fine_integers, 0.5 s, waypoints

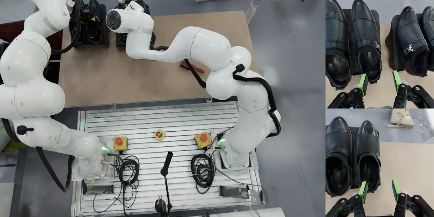R 593 76 232, 58 -23 -78, -5 -97 25, 52. L 638 353 241, 36 -27 -89, -6 -96 27, 53. Camera -182 0 1147, 32 -1 -95, -6 -100 -1
59304,7592,23193,27414,476,8866,5221,63762,35290,24056,28114,-180,5343,5287

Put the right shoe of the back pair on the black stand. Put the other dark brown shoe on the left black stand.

59259,7690,22941,27412,472,8741,5695,63580,35357,23855,28132,-202,5290,5627
